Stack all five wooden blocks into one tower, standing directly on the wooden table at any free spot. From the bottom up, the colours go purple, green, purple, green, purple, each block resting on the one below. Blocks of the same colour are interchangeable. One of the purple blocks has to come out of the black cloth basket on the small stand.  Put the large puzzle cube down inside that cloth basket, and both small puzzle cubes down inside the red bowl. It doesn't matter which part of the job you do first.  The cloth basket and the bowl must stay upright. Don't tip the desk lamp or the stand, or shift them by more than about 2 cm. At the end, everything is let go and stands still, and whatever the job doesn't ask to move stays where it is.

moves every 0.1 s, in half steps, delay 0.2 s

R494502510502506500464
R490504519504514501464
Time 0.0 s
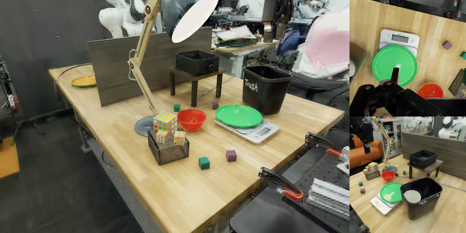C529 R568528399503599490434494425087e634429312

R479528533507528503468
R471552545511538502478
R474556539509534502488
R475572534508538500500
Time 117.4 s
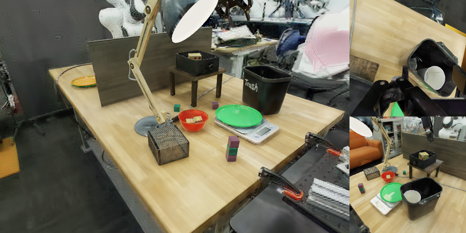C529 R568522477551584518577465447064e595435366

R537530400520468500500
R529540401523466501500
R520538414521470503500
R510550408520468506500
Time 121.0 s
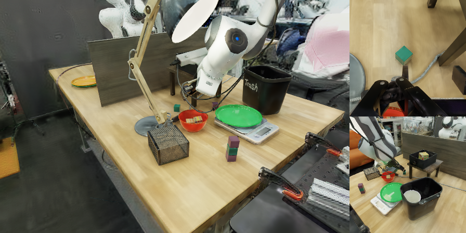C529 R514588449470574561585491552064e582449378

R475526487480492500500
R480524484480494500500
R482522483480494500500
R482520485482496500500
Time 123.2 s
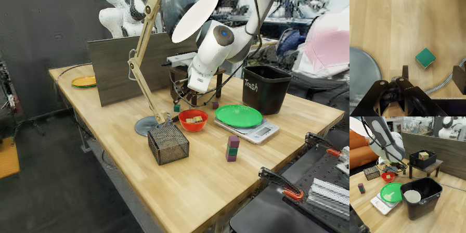C529 R505594450466582546581500559062e578458385

R493514508
R492516510
R492514510
R490516512
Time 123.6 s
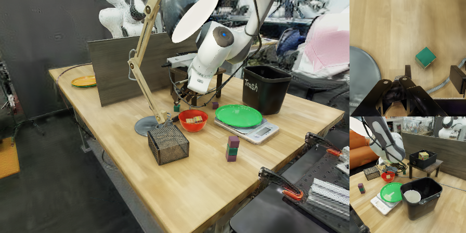C529 R505595450466582546581500559058e578458386

R490516512
R490514512
R490516512
R489516515
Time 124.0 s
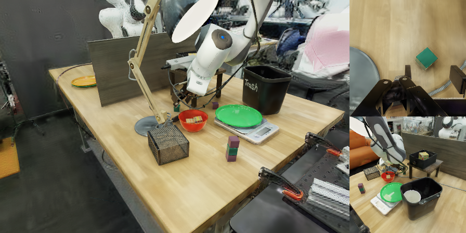C529 R505598451466582546581500559058e577460387

R491514514
R489514515
R489516515
R490514512
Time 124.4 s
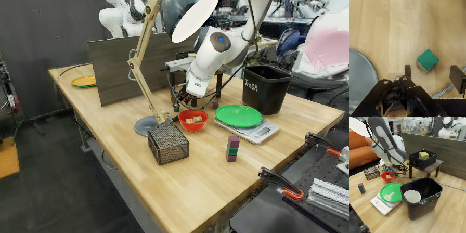C529 R504599452466582546581500559058e576462388

R491516514
R491516514
R491514514
R491514514
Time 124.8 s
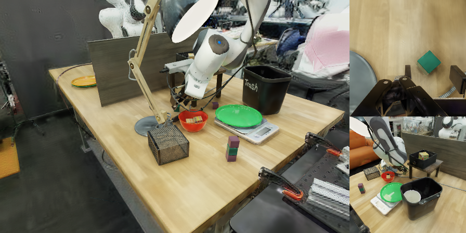C529 R503601453466582546581500559058e576464389

R491514514
R490512512
R492512512
R494508510
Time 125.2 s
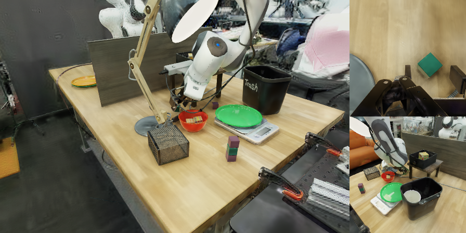C529 R502603454466582546581500559058e575466390

R495504507
R495502505
R495500505
R497500505
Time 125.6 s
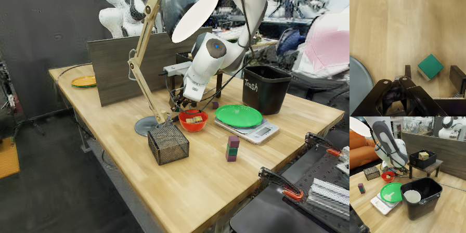C529 R502604455466582546581500559058e575467390

hold
hold
hold
hold
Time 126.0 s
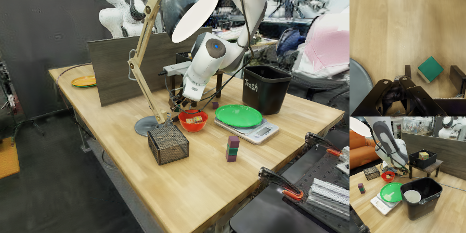C529 R501604455466582546581500559058e575468391

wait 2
R500500500500500500460
R500500500500500500460
R500500500500500500460
R500500500500500500460
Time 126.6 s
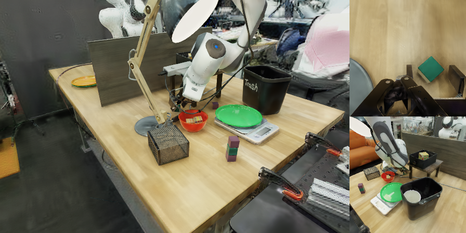C529 R501604455466582546581500559049e575468391

R500500500500500500465
R500500500500500500466
R500500500500500500466
hold
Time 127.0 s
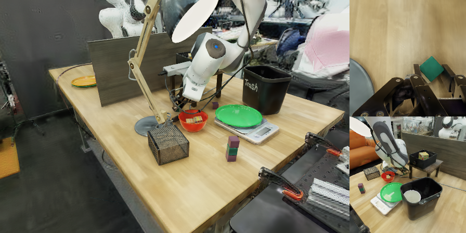C529 R501604455466582546581500559034e575467390

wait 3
R505492495
R508482490
R522468481502504500490
R535452472502506500490
R560440464504514501490
R581432460506522501490
R582436463509522502490
R589438460511526502490
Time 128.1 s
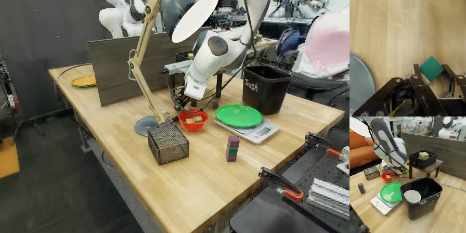C529 R504602453467582547582500558034e576464389

R595440456511528502490
R600440453511530502490
R603438448511530502490
R605434446511532502490
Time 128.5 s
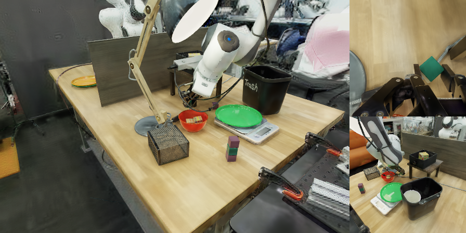C529 R514596449473581552587498549034e580454384

R606434444511532502490
R604434440511534502490
R603436438511534502490
R600436435511534502490
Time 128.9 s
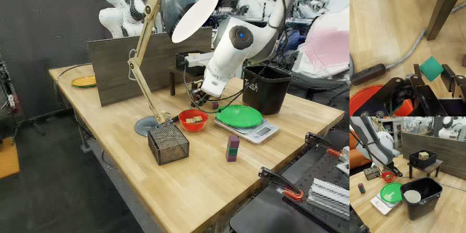C529 R526591443480580557593496538034e585445377

R595438430511534502490
R588438423511534502490
R583438420511534502490
R576440416511534502490
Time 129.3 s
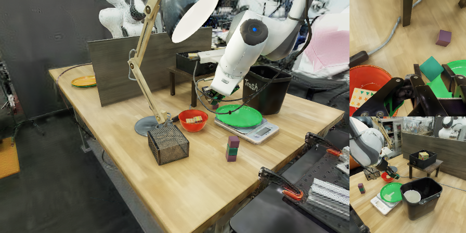C529 R538586434490580559597495523034e590438368

R570442411511534502490
R566444410511532502490
R555446404510530500490
R546450402510530500490
